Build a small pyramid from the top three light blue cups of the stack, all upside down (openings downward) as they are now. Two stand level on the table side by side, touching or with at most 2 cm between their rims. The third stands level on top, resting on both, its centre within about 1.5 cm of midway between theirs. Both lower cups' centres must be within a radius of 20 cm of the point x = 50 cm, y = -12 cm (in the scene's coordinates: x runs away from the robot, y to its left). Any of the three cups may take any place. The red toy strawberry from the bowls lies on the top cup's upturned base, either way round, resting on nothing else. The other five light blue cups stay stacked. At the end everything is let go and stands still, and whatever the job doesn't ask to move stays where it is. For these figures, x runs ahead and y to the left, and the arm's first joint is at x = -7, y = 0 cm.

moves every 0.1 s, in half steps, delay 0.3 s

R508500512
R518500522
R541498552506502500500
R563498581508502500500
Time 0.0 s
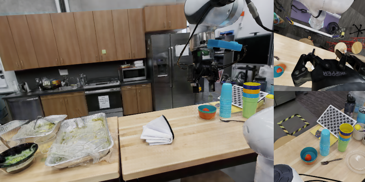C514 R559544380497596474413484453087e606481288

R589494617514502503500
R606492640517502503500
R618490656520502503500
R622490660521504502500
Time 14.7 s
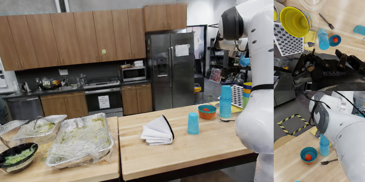C514 R647563490490597524408500462087e595480371

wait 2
R497510500
R494522503
R494548506
R496572507
R500578506
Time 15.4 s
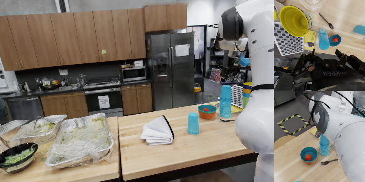C514 R647563490490597524408500462087e595481371

R504576504
R506562503
R504548502
R503528500
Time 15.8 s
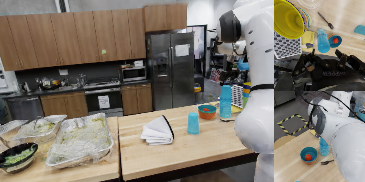C514 R645571491489597522408498462087e595482374

R503516500
R503506500
R504504499
R504504499
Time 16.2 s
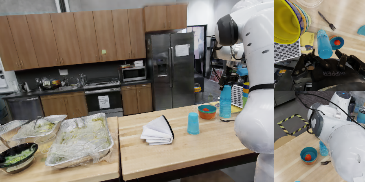C514 R645578491489597521408498462087e595484377

R503504500
R500504497
R497502497
R496498496
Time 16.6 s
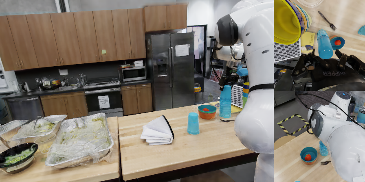C514 R646579491490597522408499462087e595484377

R496494496
R496492496
R497494497
hold
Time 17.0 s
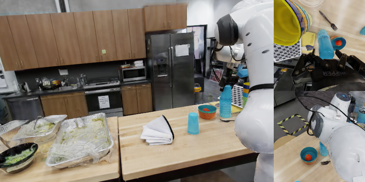C514 R646580491491597523408500462087e595484376

hold
hold
hold
R501502501500500500460
